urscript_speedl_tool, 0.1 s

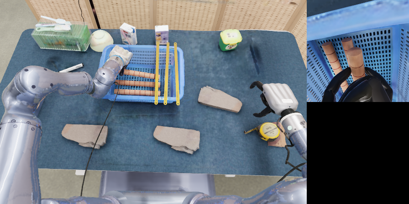R 348 679 350, -58 79 21, -6 -29 95, 89, tips -37 79 129, -49 151 135, -46 76 90, -56 72 72, -63 75 50. L -144 757 541, 17 97 -16, 25 11 96, 22, tips 21 96 110, 46 116 134, 39 78 83, 46 78 64, 56 80 46. Camera 826, -1 89 46, 100 2 0

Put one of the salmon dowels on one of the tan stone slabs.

speedl(in_tool([0.185, 0.132, 0.090, 0.49, 0.01, 0.15]), a=5) # right
rq_move(83) # right
set_thumb([0.007, 0.022, -0.017]) # right
set_index([-0.003, -0.032, 0.002]) # right
set_middle([0.000, 0.000, 0.000]) # right
set_ring([0.000, 0.000, 0.000]) # right
set_little([0.000, 0.000, 0.000]) # right
speedl(in_tool([0.020, -0.126, -0.102, 0.05, 0.37, 0.22]), a=5) # left
rq_move(243) # left
set_thumb([0.000, 0.000, 0.000]) # left
set_index([0.000, 0.000, 0.000]) # left
set_middle([0.000, 0.000, 0.000]) # left
set_ring([0.000, 0.000, 0.000]) # left
set_little([0.000, 0.000, 0.000]) # left
